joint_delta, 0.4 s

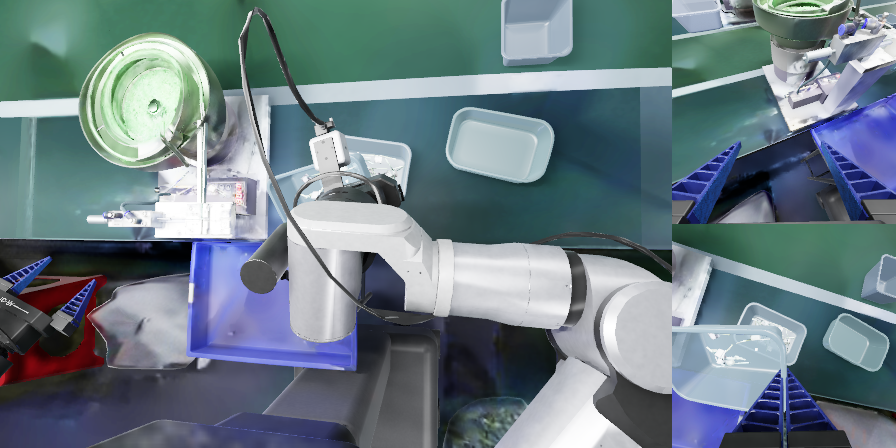R joints -76 -55 60 -126 -59 93 -21, 387 -122 205, 45 0 -89, 27 -95 13, 5. L joints 53 42 44 -124 109 49 146, 235 419 199, 75 -30 -59, -36 -93 2, 103. Camera 304 -203 853, 4 20 -98, 2 -98 -20

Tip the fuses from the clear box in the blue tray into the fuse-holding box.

R528529482647683504315495
